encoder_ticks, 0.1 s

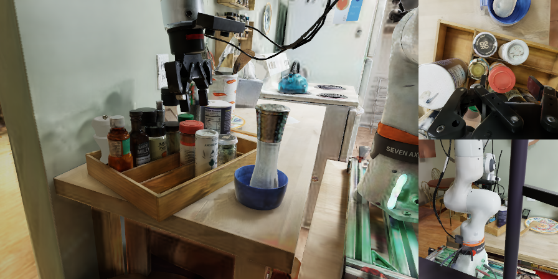R joints 7 -5 9 -137 5 125 14, 420 136 166, -17 1 -99, 5 100 0, 72. Camera 122 651 301, 42 -84 -34, -89 -46 3
2133,1992,2149,485,2103,3467,2210,72

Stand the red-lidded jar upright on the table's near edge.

2128,2043,2148,492,2096,3509,2206,72
